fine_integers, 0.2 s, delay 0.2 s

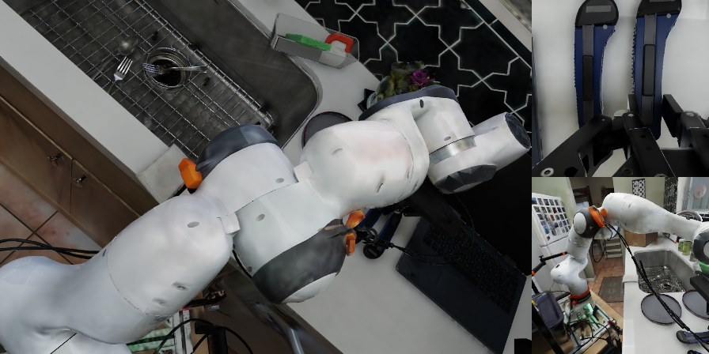R 653 204 53, -9 -11 -99, -73 68 -1, 28. Camera 1 0 856, 40 29 -87, 92 -12 38
65309,20359,5323,12065,-27614,980,2840

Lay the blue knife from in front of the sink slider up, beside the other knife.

66464,20955,3184,11649,-27756,859,0
